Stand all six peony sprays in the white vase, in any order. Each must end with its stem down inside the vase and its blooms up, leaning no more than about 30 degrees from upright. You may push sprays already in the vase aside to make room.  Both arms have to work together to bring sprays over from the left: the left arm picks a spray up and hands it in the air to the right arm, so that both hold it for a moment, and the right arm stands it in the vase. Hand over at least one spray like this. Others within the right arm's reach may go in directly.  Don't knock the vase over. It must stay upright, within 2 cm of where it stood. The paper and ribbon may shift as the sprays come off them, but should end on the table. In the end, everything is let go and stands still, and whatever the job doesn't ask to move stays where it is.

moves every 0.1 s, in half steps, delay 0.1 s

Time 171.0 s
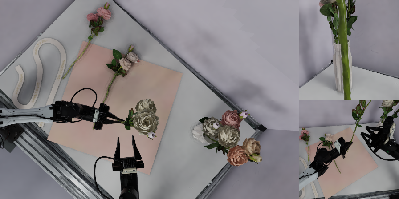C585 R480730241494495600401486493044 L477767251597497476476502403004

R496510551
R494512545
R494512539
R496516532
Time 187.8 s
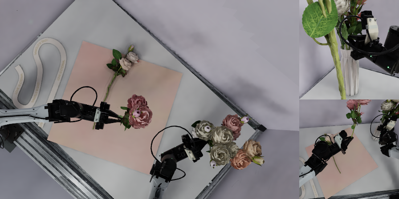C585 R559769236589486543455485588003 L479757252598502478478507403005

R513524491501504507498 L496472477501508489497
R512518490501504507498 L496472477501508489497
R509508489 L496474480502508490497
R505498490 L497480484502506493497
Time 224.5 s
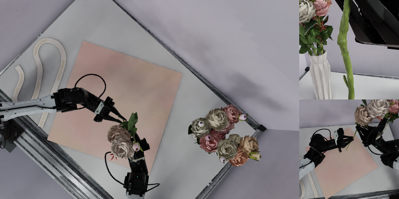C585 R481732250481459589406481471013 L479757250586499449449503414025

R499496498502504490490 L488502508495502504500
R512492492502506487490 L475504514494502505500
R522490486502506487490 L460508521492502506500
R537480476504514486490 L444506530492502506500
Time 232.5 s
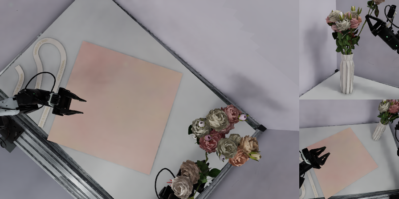C585 R546731218542436564419504558012 L441757265596482477476498403040

R500518497
R500518497
R500516500
R500510500
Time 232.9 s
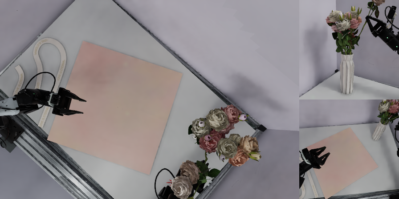C585 R546732218542436564419504558012 L441757265596482477476498403040

R500504500
hold
hold
hold
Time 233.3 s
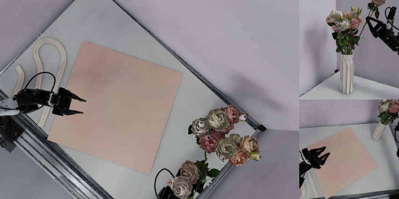C585 R546733218542436564418504558012 L441757265596482477476498403040

R505514509497498503490
R507524518494498502490
R516546534490500506490
R520562546484500509490
R518554543485500507490
R522552544482502507490
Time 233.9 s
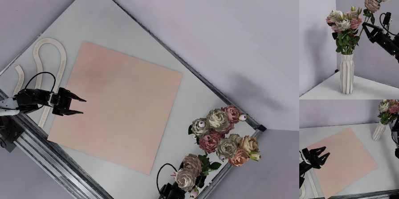C585 R548741222545442568418503557012 L441757265596482477476498403040

R523550549481502506490
R524548550481502506490
R527558553478502505490
R524562553479502503490
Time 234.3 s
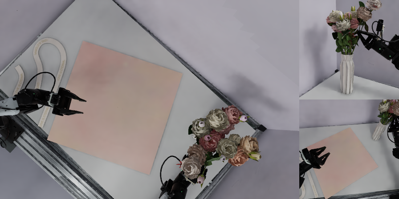C585 R552751227548450572417503556012 L441757265596482477476498403040

R520556548480502501490
R517550541482502500490
R511544535482502497490
R507536530486502496490
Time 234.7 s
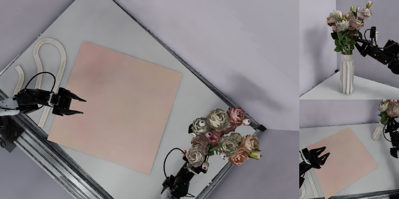C585 R555762232549458576417504556012 L441757265596482477476498403040

R505526527488502495490
R504524526489502493490
R504520523490502495490
R503518521490500495490
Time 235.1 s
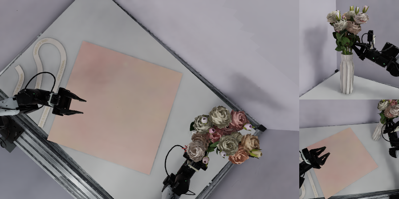C585 R556767234550461577417506556012 L441757265596482477476498403040

R501510520492500494490
R500504521494500492490
R500506521494500492490
R500504518495500494490
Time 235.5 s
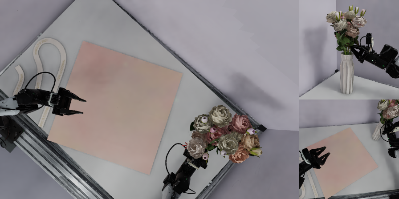C585 R557771235550464579417507556012 L441757265596482477476498403040

R499496517496500493490
R497488515498500491490
R496484514499500493490
R496484514499500493490
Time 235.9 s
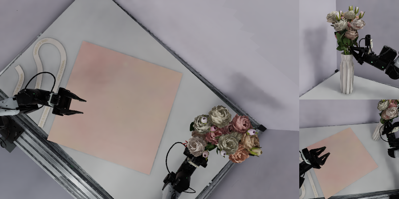C585 R557773236550465579417507556012 L441757265596482477476498403040

R496482514499500493490
R496482511499500493490
R496486508499500493490
R498492504
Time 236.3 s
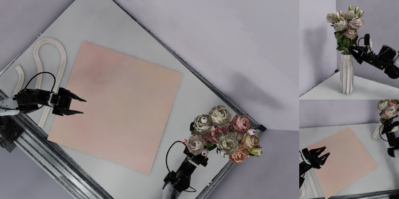C585 R557771237549464579417509556012 L441757265596482477476498403040

R498494501
hold
hold
hold
